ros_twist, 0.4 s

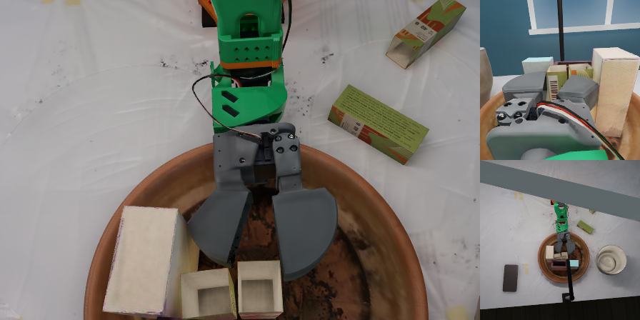R 313 -4 78, 100 2 -1, 2 -100 -6, 31. Camera 363 -8 359, -42 -1 -91, 4 100 -3

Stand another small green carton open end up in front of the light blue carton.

twist: {linear: {x: -0.001, y: 0.000, z: -0.002}, angular: {x: 0.00, y: -0.02, z: 0.00}}
gripper: {position: 0.031}
